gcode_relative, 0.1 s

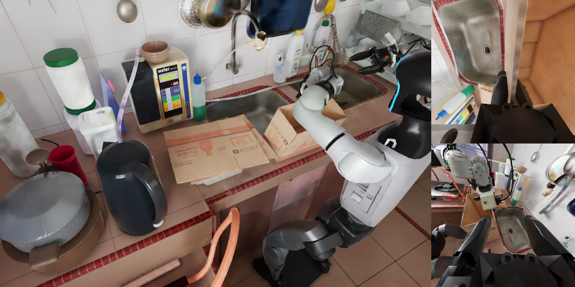R 268 -226 315, 54 81 -22, 84 -49 24, 53. L 324 -47 174, 32 -7 -94, -93 18 -33, 3. Camera -125 648 747, 58 -43 -69, -59 -81 0

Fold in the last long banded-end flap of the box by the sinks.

T1 G91 G1 X0.2 Y0.6 Z-1.5 A-0.1 B0.3 C0.1 S53.4
T2 G91 G1 X0.0 Y0.0 Z0.0 A0.0 B0.0 C0.0 S0.0
